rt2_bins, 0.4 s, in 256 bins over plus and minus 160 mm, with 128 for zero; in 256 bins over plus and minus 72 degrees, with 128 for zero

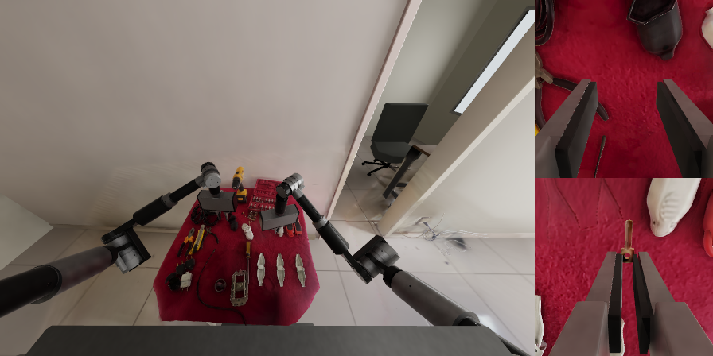R 524 -42 83, 11 3 -99, 27 -96 0, 5. L 578 215 108, 0 0 -100, -9 -100 0, 29. Base. Camera 139 1 718, 77 0 -63, 0 -100 0

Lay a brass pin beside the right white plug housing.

0 64 68 130 128 128 114 255 149 58 109 128 129 145 167 128 128 128
